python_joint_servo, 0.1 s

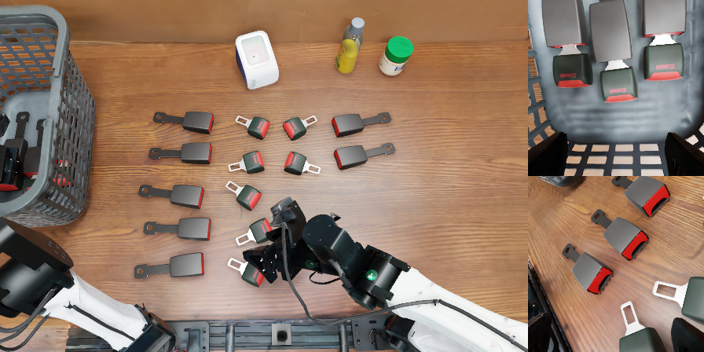R joints 51 64 29 -3 -17 29, 170 37 136, 27 77 -57, 58 -60 -54, 73. L joints 44 117 115 -76 5 47, 330 541 184, 21 9 -97, -7 -99 -11, 60. Camera 35 46 888, 35 -3 -94, -4 -100 1
right.servo_j([0.888, 1.110, 0.498, -0.051, -0.290, 0.514])
right.gripper.move(0.073)
left.servo_j([0.765, 2.039, 2.014, -1.326, 0.080, 0.815])
left.gripper.move(0.060)

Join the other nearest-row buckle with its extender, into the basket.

right.servo_j([0.950, 1.099, 0.427, 0.047, -0.207, 0.399])
left.servo_j([0.771, 1.958, 2.105, -1.391, 0.148, 0.920])
